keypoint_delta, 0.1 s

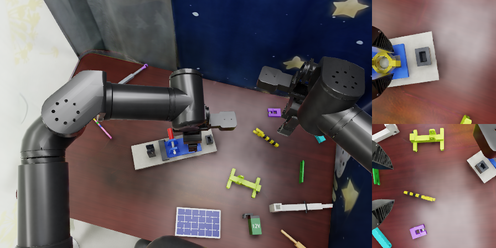R 280 774 296, -6 99 -10, 36 11 93, 45. L 21 925 291, 3 100 0, 5 0 -100, 31. Camera 969, 0 93 36, 100 0 0

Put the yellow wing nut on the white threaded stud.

R500500500499500496502501504 L500503500498501531501500469
